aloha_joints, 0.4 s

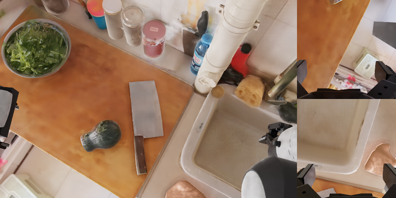R joints -1 -40 1 -154 3 115 50, 339 -296 314, 2 4 -100, -99 12 -2, 85. L joints 0 -41 0 -154 -1 115 43, 337 301 319, 4 -2 -100, -100 -5 -4, 85. Camera 223 -50 940, 34 5 -94, 14 -99 0
[0.003, -0.722, 0.000, -2.691, -0.021, 2.009, 0.750, 1.00, -0.013, -0.698, 0.012, -2.687, 0.054, 2.015, 0.874, 1.00]

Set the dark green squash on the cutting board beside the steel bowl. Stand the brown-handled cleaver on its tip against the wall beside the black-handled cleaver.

[-0.035, -0.644, -0.060, -2.799, -0.150, 2.214, 0.589, 1.00, 0.023, -0.729, 0.118, -2.812, 0.182, 2.180, 1.114, 1.00]
